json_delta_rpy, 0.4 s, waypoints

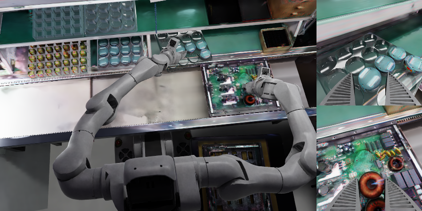R 435 -551 43, 40 -13 -91, -30 -95 1, 58. L 696 -196 62, 61 -41 -67, -56 -83 0, 76. Camera -28 -30 1252, 32 -2 -95, -10 -100 -2

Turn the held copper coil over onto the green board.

{"right": {"position": {"x": 3.0, "y": 0.7, "z": -4.8}, "rotation": {"roll": 0.2, "pitch": -0.4, "yaw": -0.1}, "grip": 0.43}, "left": {"position": {"x": 3.6, "y": -2.0, "z": -4.4}, "rotation": {"roll": -0.2, "pitch": 0.0, "yaw": 0.1}, "grip": 0.64}}
